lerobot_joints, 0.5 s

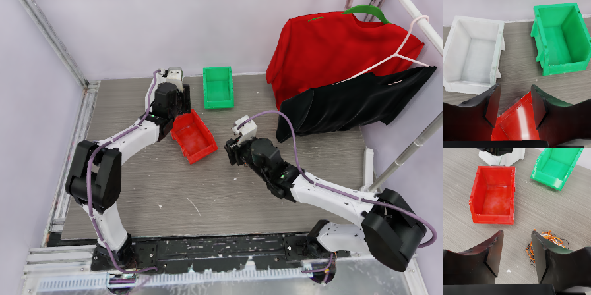R joints 43 73 36 20 12 3, 307 -54 163, 81 50 -29, 53 -85 1, 43. L joints -23 110 74 10 -13 -8, 514 119 137, 90 -15 -42, -14 -99 4, 46. Camera -108 -10 902, 48 -1 -88, -5 -100 -1
{"right_j1.pos": 43.3, "right_j2.pos": 73.3, "right_j3.pos": 36.2, "right_j4.pos": 19.6, "right_j5.pos": 11.8, "right_j6.pos": 2.5, "right_grip.pos": 49, "left_j1.pos": -23.5, "left_j2.pos": 109.6, "left_j3.pos": 74.1, "left_j4.pos": 10.3, "left_j5.pos": -13.0, "left_j6.pos": -8.2, "left_grip.pos": 51}

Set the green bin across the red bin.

{"right_j1.pos": 42.8, "right_j2.pos": 70.0, "right_j3.pos": 35.8, "right_j4.pos": 10.2, "right_j5.pos": 10.0, "right_j6.pos": 3.0, "right_grip.pos": 50, "left_j1.pos": -31.5, "left_j2.pos": 134.5, "left_j3.pos": 113.5, "left_j4.pos": -8.9, "left_j5.pos": -28.8, "left_j6.pos": -14.5, "left_grip.pos": 50}
